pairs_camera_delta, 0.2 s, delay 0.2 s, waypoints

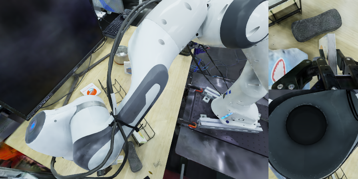R -82 275 533, 39 57 72, 8 76 -64, 25. Camera 684, 0 -58 -82

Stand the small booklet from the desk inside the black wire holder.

position x=+0 y=-1 z=-1 rotation rx=+0.1 ry=-0.2 rz=-0.2 grip=-25
